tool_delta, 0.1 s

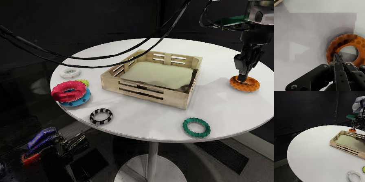R 337 247 481, 0 100 0, 84 0 54, 0. Camera 288, -1 52 85, 100 2 0

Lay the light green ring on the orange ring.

R501498470500500500501
